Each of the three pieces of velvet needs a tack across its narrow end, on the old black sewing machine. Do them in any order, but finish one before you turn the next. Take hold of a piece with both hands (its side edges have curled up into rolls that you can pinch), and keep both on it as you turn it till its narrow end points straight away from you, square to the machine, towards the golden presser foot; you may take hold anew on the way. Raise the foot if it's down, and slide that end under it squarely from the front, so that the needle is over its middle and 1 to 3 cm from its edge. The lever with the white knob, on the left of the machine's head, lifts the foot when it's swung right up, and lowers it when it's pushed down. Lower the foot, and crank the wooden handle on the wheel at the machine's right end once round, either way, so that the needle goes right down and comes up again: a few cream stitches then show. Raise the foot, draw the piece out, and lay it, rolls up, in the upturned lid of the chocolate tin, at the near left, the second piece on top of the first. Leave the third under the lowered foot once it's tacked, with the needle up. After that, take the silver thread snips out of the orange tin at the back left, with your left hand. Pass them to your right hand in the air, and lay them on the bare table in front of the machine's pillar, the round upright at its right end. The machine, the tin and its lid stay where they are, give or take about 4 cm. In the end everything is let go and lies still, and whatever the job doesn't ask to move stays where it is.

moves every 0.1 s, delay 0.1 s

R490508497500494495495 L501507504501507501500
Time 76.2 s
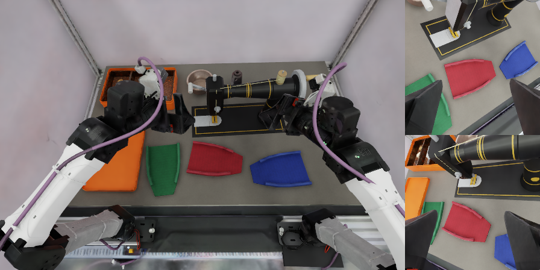C560 R552641348462539584587544519093 L483635347556549567583464457092

R480517495499489491495 L501513508503515502500
R465531491498481485488 L500526515504524503488
R454542488498474480492 L502533521507531504488
R450547486498471477486 L506537521508537504483
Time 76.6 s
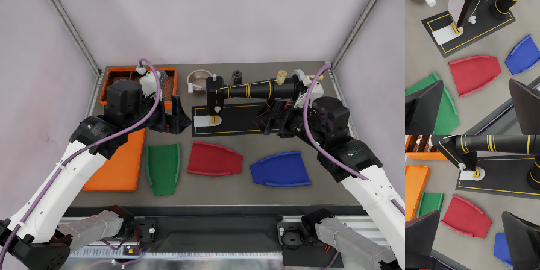C560 R545646346455544578588539528084 L480642350559553561581466452085

R450545486499471476491 L509537520509540503491
R450542487500470477486 L512536517510542502485
R450540487501470477491 L512536515511542502491
R451537489502470478486 L513538512510542502485
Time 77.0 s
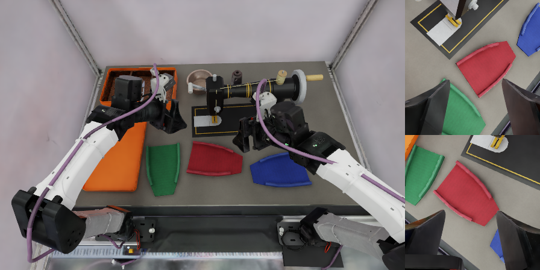C560 R529663341445561557582524553068 L480657357571557541565469431068

R449531490503469480491 L514538510510542501491
R449529490503469481486 L516535508510541501485
R449530489502469480491 L517532507510540500491
R449533487501468480486 L519531503509539499486
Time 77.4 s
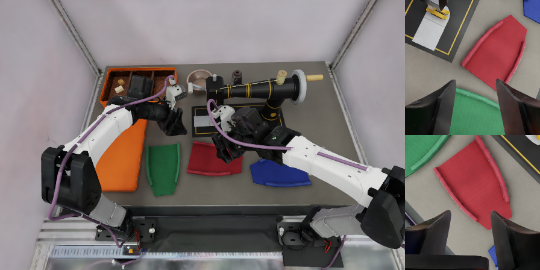C560 R513677337446575537565510575053 L482675361577562516539474412052

R450534486500468479491 L521532500507538499491
R452536485499468479486 L524533496506537499486
R453536484498468478491 L528533492504537499491
R458531485498472482489 L529526490503532498490
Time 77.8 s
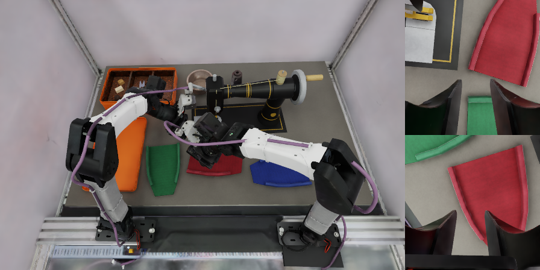C560 R496690334454587519541502591037 L486689364575565494510479403036

R464525487498476485495 L526520491502526497495
R481513490499484490500 L518507491501517496500
R492502494499490494500 L512497493500510495500
R501496495500494497500 L508491495499506495500
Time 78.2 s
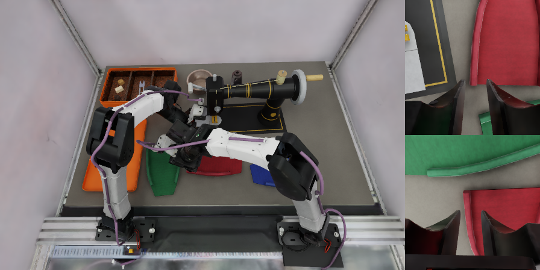C560 R485699332464593508522500598029 L492699362571567479488482402029

R501493497500496499500 L508489496499504495500
R499493498500497500500 L508489497498503495500
R498493498 L508491496498502495500
R498493498 L507492496498502496500
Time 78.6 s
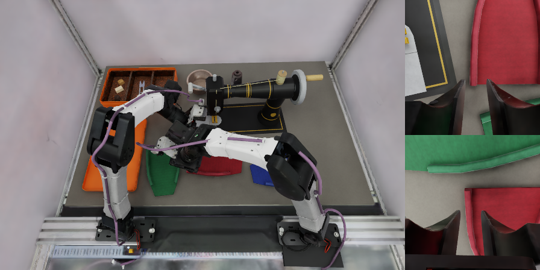C560 R486699332466594507519500598029 L492698362571567478485483403029

R497494498 L506495495498502496500
R498497498 L505497496498501498500
R499498498 L503498498
R499498499
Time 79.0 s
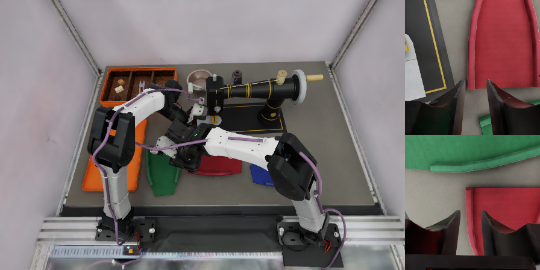C560 R486698332466594506518500598029 L494696361572564475483482403029

R499498500
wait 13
R498507499 L499510501
R496514498 L499516501
R496518498 L499520500
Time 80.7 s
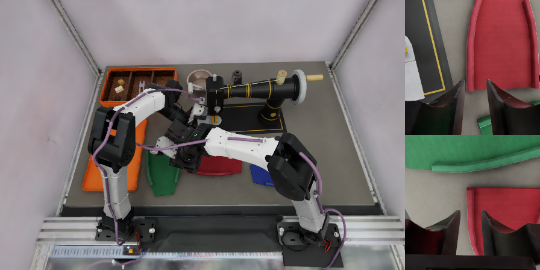C560 R485698331465594506517500598029 L494696361573564475483481403029

R498523498 L498523498
R502527498 L497523496
R504529498499500497500 L497522495
R504529498499500497500 L497520496
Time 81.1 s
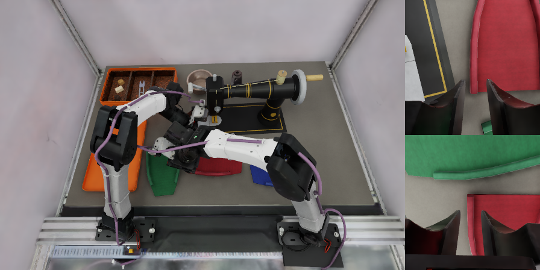C560 R483699331462592508517499599029 L495700362573564475483482403029

R505530498498500497500 L497519495
R506533497498500496500 L497518495
R507534497498500496500 L497518495
R507532497498500495500 L497516495
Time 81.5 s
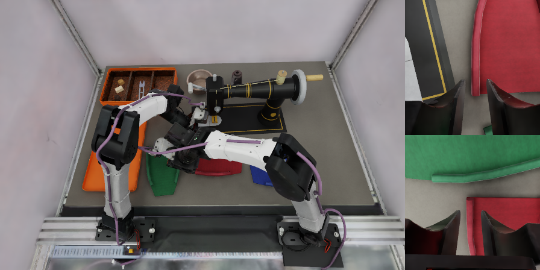C560 R482701332461592509517498599029 L495703362573564475483482403029

R507530497497500495500 L497514495
R507528497497500495500 L496511494
R507526497498500495500 L496510494
R507525497498500496500 L496509493
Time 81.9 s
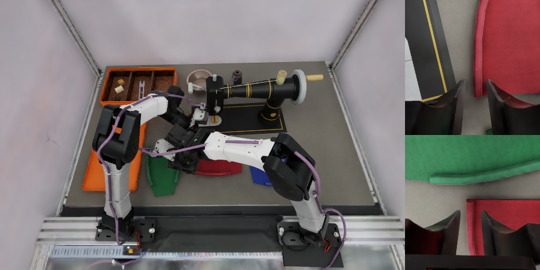C560 R482702332461592508517498599029 L495705362573564476483483403029

R507525497498500496500 L496509493
R507523496498500495490 L497508494499500501490
R506515498498500496490 L498505497500500501490
R502505500499500499493 L499502499500500500493
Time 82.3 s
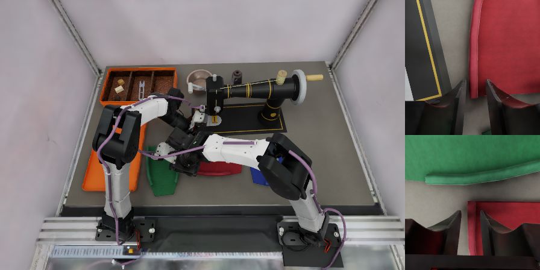C560 R484708331464593507517499599024 L494707361573564474483481403023

hold
R502501500
hold
R502501500500500500486 L500500500500500500486
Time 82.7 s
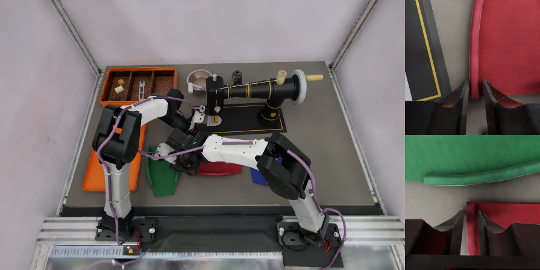C560 R484708331464593507517499599020 L494707361573564475483481403020

R501501500500500500486 L500500500500500500486
R502501500499500499491 L500500500500500500491
R503502501 L499500499500500501495
R503501501 L499500499500500501495
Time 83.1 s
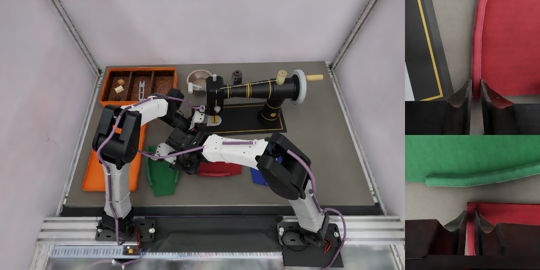C560 R483708331463593506516500599010 L494707361573564475483482403012

R503501500 L499500499500500501495
R502501500
R502501500
R502501500
R502501500
R502501500
R502501500
R502501500
R502501500
R505498495500493499491 L498496502501493500490
R508495490500486499491 L497492505502486500490
R514495481501475499491 L494490501502474499490
R519494473501466500491 L492488498502466497490
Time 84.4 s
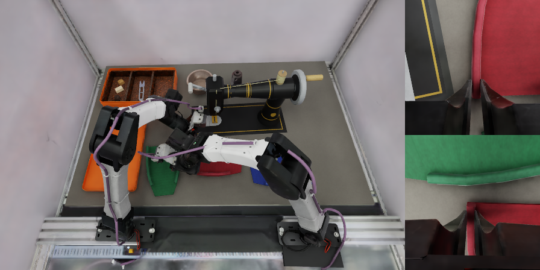C560 R484708330463593504510500599010 L493707361574564481489484402011

R526495469501462499491 L492487491501461496490
R529495470501460499491 L493487489500459496490
R532495474501461499491 L496486489500458495490
R535495476502461499491 L499486486500458494490
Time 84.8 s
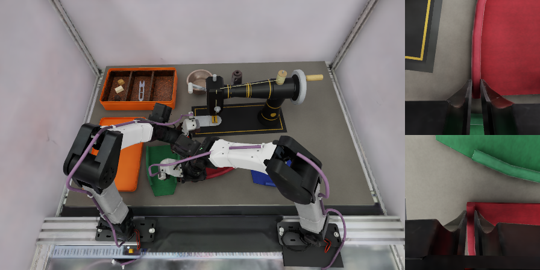C560 R489708322463592491476500597010 L487707354575566508523484404011

R539495479502461498491 L502488484499457494490
R541495482502461498491 L503488483499457493490
R542495486502461498491 L504489484500456493490
R543494489502460498491 L503490484500454493490
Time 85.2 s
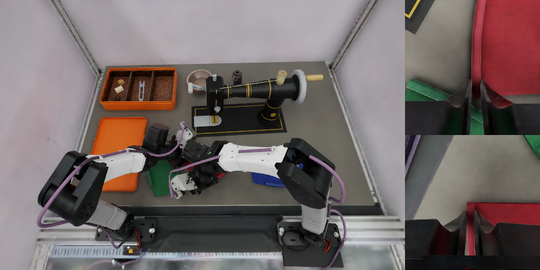C560 R498708315468592479442499582010 L484707344566567533556484419011

R543495494502461498491 L505491484501455493490
R543495497502462499491 L507492483502455494490
R536495501502472499491 L512493485502468494490
R529496503502481499491 L517494485501480495490
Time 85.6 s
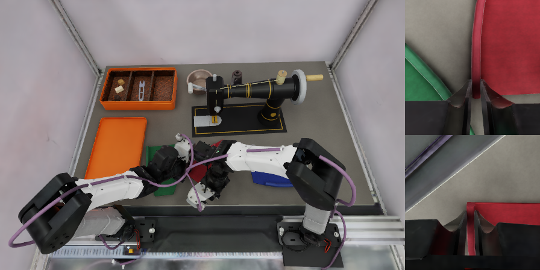C560 R508708312478593469417499556010 L485707334550567555581485443011

R518496504502489499491 L512494493501489494490
R511496504502494499491 L509494498501494495490
R508495504502498499491 L508494501500497495490
R507495504 L508494501500498495490
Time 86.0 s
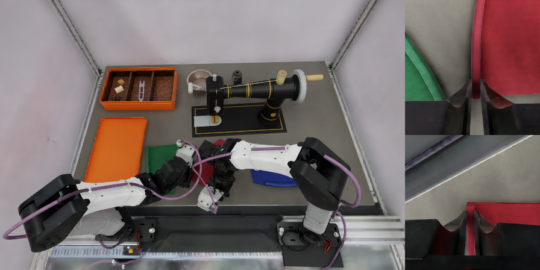C560 R512708312482593467411499546010 L486707331544566561587486453011

R507495504 L508494501500499495490
R507495504 L508494501500499495490
R506495504 L508494501500499495490
R506495504 L508494501500499495490
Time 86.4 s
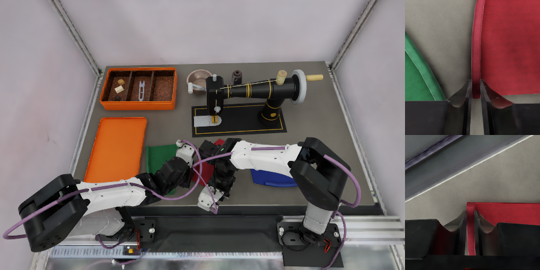C560 R512708312482593467411499545010 L486707331543566562588486454011

R506495504 L507494502500499495490
R506495504 L507494502501500496490
R505495503 L507494502501500496490
R505495503 L507494502501500496490
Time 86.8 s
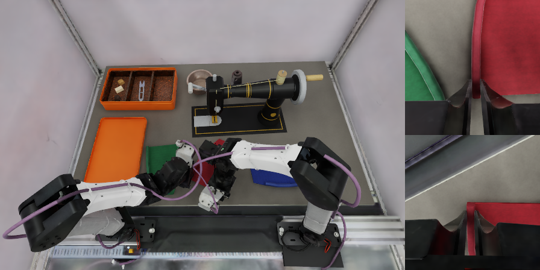C560 R513708312482592467411499545010 L486707331543566562588485455011

R505495503 L506494502501500496490
R505496503 L506494502501500497490
R505496503 L506494503501501497490
R505495504 L506494503501501497490
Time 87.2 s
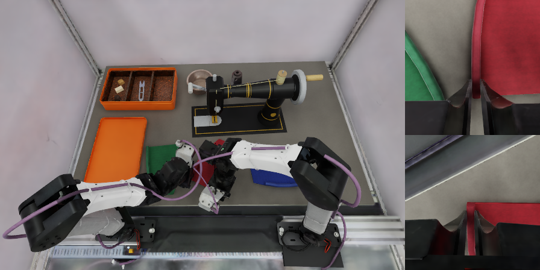C560 R513708312482593466410499544010 L486707330543566562588484455011

R504495504 L506495503501501497490
R504495504 L506495503501501497490
R504495504 L505495503501501497490
R504495504 L505495503502501497490
R504496504 L505495503502501497490
R504496504 L505495503
R504495504 L505495503
R504495503502501499514 L505495503
R505495503501501499505 L504495502
R506490502501502498518 L504495502
